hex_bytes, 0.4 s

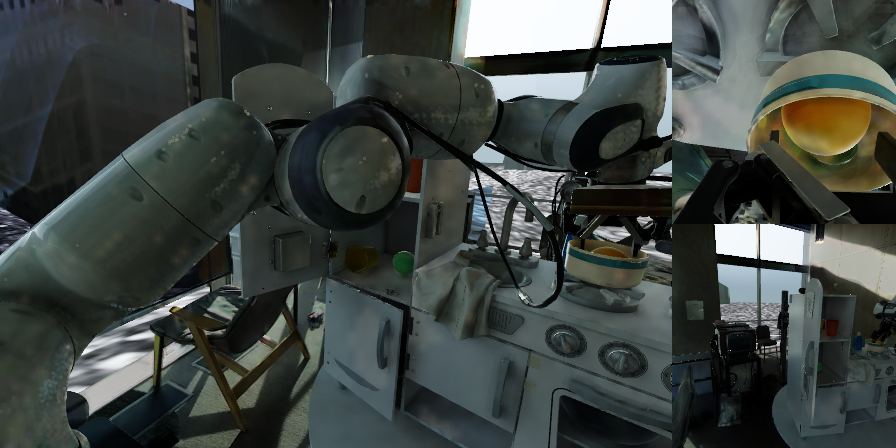R 520 180 595, 35 89 30, -80 11 59, 72. Camera 266, 1 24 97, 100 -3 0

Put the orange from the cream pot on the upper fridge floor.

82880E84F7FB809801308
